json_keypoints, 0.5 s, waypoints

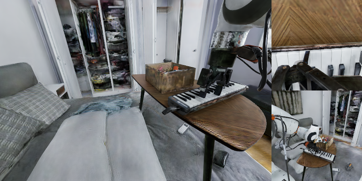R 415 63 48, -3 14 -99, -13 98 14, 87. Camera 129 445 258, 87 -27 -41, -31 -95 -4
{"arm": {"points": [418.6, 46.2, 166.3, 421.6, 10.3, 39.9, 408.0, 115.7, 55.2]}}

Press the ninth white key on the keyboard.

{"arm": {"points": [420.2, 46.4, 155.7, 424.3, 10.3, 29.2, 410.5, 116.1, 44.5]}}
